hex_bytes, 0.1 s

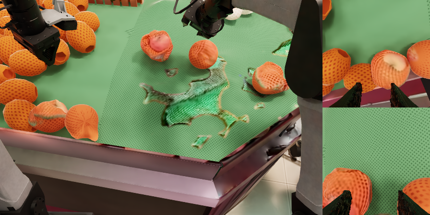R 82 405 618, -27 76 60, 84 49 -24, 49. L -299 365 444, -10 99 5, 79 11 -60, 32. Camera 559, -3 79 61, 100 3 0

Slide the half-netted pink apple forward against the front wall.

80E7E982780D7FB80F7DC8007E27F47F5812801A92
